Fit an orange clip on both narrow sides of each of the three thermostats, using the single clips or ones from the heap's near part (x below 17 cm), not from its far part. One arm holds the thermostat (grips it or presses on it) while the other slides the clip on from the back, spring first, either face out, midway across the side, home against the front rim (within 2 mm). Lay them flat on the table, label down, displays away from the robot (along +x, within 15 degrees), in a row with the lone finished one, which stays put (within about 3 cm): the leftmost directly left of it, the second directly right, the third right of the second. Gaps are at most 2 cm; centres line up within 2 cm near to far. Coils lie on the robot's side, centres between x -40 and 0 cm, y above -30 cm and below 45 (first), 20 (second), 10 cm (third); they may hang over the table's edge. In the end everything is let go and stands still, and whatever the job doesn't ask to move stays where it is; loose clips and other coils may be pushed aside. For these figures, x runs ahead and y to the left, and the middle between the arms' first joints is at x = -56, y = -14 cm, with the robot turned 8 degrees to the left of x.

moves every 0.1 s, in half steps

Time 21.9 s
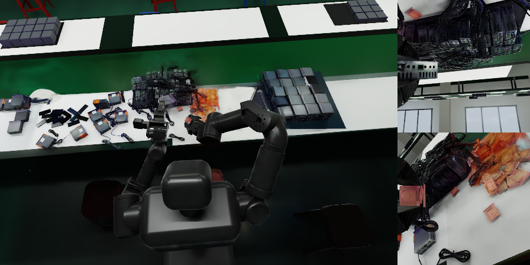C562 R483768414466564569452551429027e561670349 L449759436503531595508405531027e421781309

R479468511521474477490 L529480490487502485490
R481466515521476479490 L527482491485500483490e498482534
R481470513519476479490e490492495 L520482493485498485490e490478541
R487476513515484487490e502504502 L516480497492500492490
R481476511511486491490 L516484495492500492490
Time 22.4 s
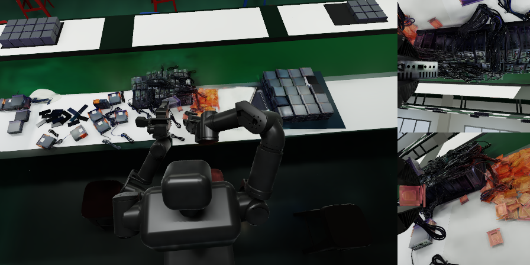C562 R480763416465562570475566429027e557666347 L455759433507545589497411545027e422777316

R479474513513482485490 L516490493487500489490e490480531
R479470515515482487490 L514486497490500491490e480474535
R481474513513484489490e502504502 L510484499492500496490
R483476515513486489490e506508506 L512488497492500494490
R477476513510486493490 L510488497492498494490e486478527
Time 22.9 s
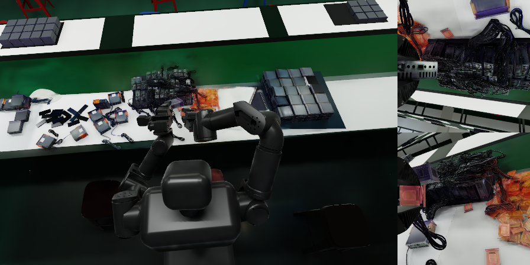C562 R477758418463561570493574433027e555665346 L459759431511554583490417555027e421774321

R479478511510488493490 L508490496492498496490e476472529
R483480509508492494490 L504486500498500498490
R485482509508492494490e508510508 L504488500
R485482511508490494490e511516511 L502490500498500498490e479482517
R481484509506492498490 L502490500e475476521
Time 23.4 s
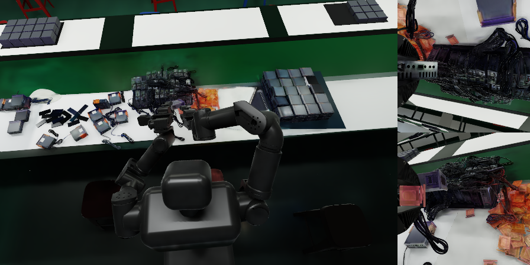C562 R475756420462560570502576435027e555665347 L461759430513558580487421559027e418770326

R483484509506492498490 L500486502
R483484509506492496490 L502490500500500500490
R485482509506494496490 L502490500
R485484509506494498490e509514511 L500490502500500498490e479478517
R487486509506494498490e515520513 L500492502e473474517
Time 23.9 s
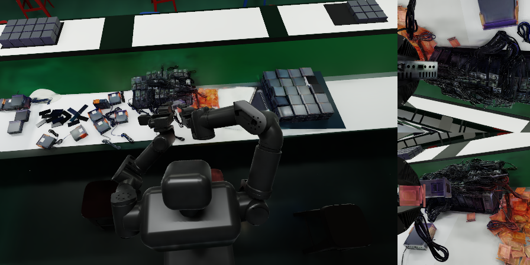C562 R474754421462561570508577437027e554666347 L461759430513560579486422561027e414766328

R486490505504494500490 L496484504
R486486505506494500490 L500486500
R487486509506496500490 L498494500
R487486509506496500490 Le477478513
R488486507506496500490e508514508 Le473474515
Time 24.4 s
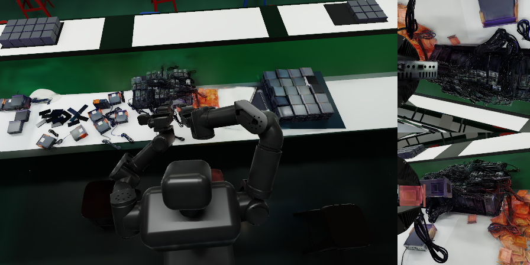C562 R473753422461560570510578438027e555667348 L461758431513559580486421560027e412764330

R488486505506494498490e509516511 L498494502
R486488505504494500490
R488488505
R490488507
R488486507506496500490 Le481480511
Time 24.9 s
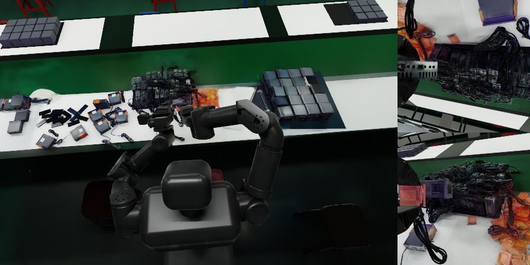C562 R472752423461561569512578439027e556669349 L461758431513559580486421560027e410762331

R486486507506494498490 Le479478511
R486488507504496500490e506514508
R490488507e510516509
R490490503
R490490503506496500490
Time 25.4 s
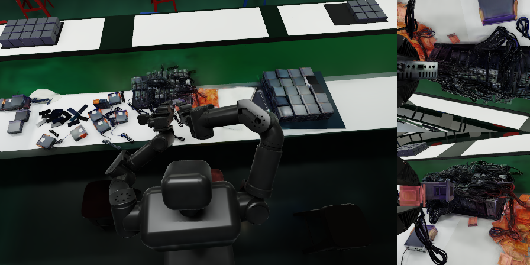C562 R471751423460561569514578439027e557670350 L461757431513559580487421560027e408760332

R492490506506496500490
R494492504
R494496502
R496496500
R496496500
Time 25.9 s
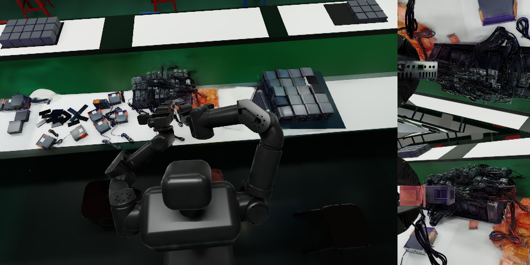C562 R470751424459559569514579441027e557670350 L461757431513559580487421560027e408760332

hold
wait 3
R500502504500500502507
R498506508
R499510512
R499512516502502500500
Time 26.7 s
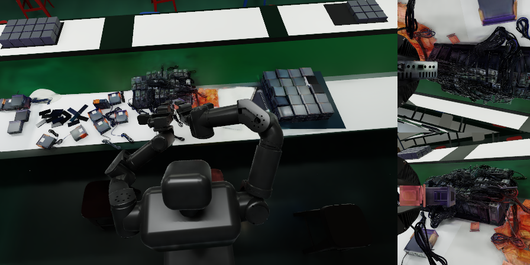C562 R469751425458558570514580441028e557671351 L461757431513559580487421560027e408760332

R499514516
R501516514e505524514
R507512514e513524513
R511510513
R513506513
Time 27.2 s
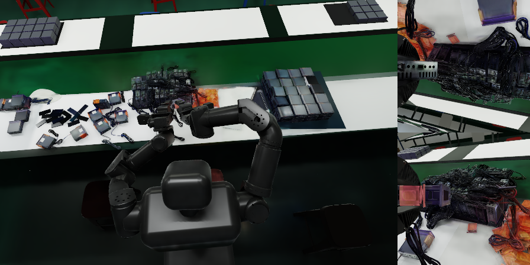C562 R470754428458558570514580442028e558675353 L461758431513559580487421560027e408760332

R515506513
R517506511
R517506511
R516506509
R516506509
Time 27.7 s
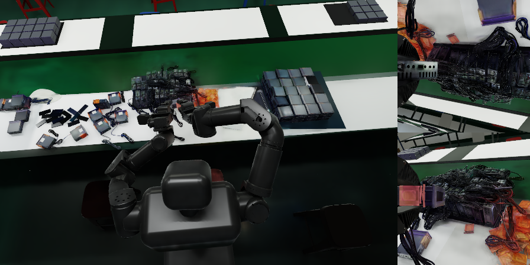C562 R472754429458558570513580442028e559676353 L461758431513559580486421560027e408760332

R514506509e514512505
R514506509e514514505
R513506511
R513508511
R513506511
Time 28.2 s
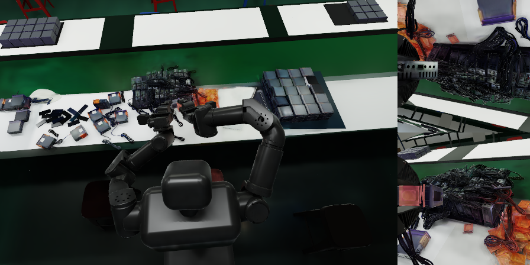C562 R473754430457558570514580442028e561678353 L461758431513559580486421560027e408760332

R515506511
R515508513
R517506511
R518504509
R518504507
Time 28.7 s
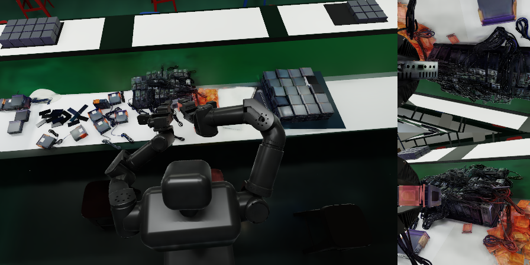C562 R474755431457558570513580442028e562678353 L461758431513559580486421560027e408760332

R518502505
R512502505
R510502505
R508502504
R504502502
R502502502
R500502500
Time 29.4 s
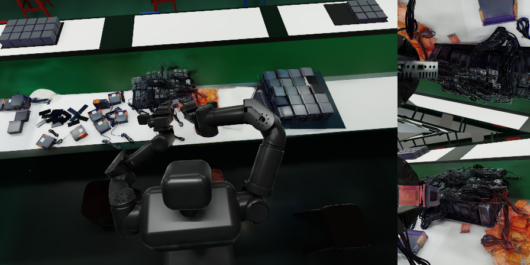C562 R474755431458558570514580442028e562678353 L461757431513559580487421560027e408760332

R498500500
hold
Re504508502
Re506508502
hold
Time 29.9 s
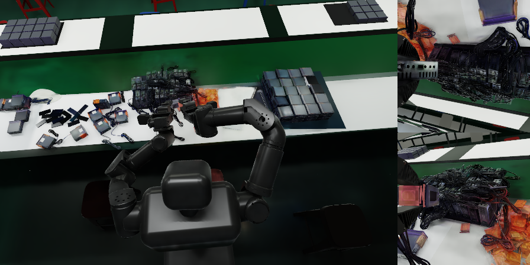C562 R474755431459558570513580442028e562678354 L461757431513559580487421560027e408760332

hold
hold
hold
hold
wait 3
R500500500500500500514
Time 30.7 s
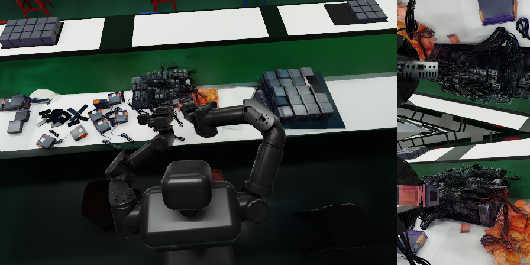C562 R474755431459558570513580442028e562679354 L461757431513559580487421560027e408760332

R502500500500500500510
R502498498500500500507
R502498498
R505494490 Le490486507
R509488486 Le487482509
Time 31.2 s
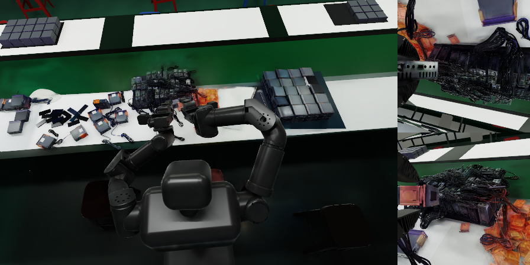C562 R475754430459558570513580442037e563678353 L461758431513559580486421560027e407759332

R509484482
R511482481
R509488480498502500500 L500506498506498502490
R509492484498504502500 L498510496512496505490
R509502488494510504500 L496522492518494509490e491514483
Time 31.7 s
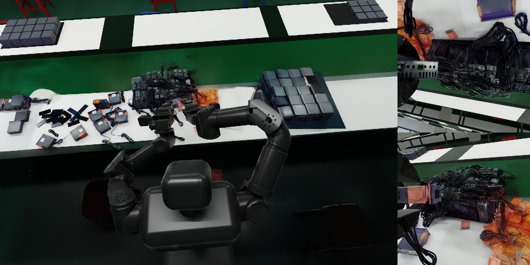C562 R478752426460559570511579440037e566676351 L460757431510553584487416554027e406760331

R511510491490516505500 L495528490525492513490e493522476
R506516494490518507500 L497532488529492516490
R506520496488520507500 L499536486529494516490
R506522496488520507500 L495534488529494518490
R504520498488520507500 L491534487529494520490
